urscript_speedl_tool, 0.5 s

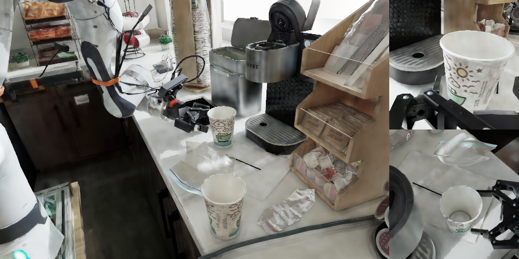R 26 390 723, 88 22 -43, -43 -2 -90, 88. Camera 463, -4 49 87, 100 9 0

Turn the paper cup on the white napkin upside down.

speedl(in_tool([0.000, 0.005, 0.043, -0.01, 0.00, 0.00]), a=5)
rq_move(0)
